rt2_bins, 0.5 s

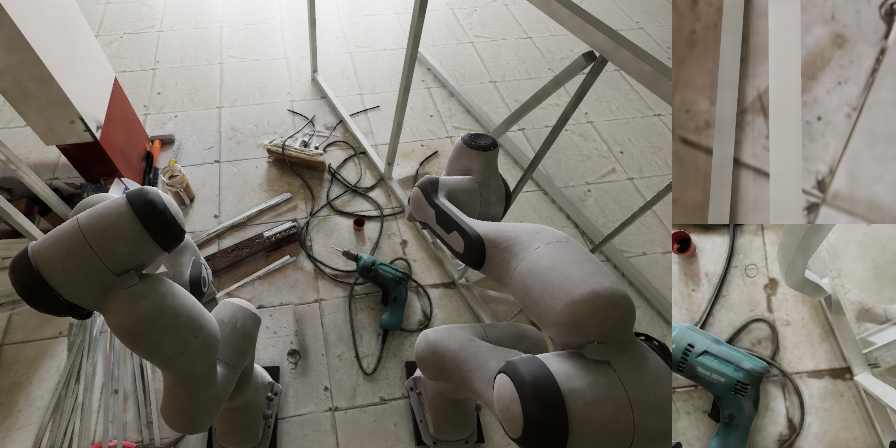R 323 -253 313, -3 2 -100, 0 -100 -2, 78. L 248 382 60, -12 -8 -99, -85 -51 14, 11. Camera -186 38 1127, 54 -3 -84, -4 -100 1

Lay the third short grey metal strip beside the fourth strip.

0 128 128 128 128 128 128 0 125 120 101 129 128 127 255
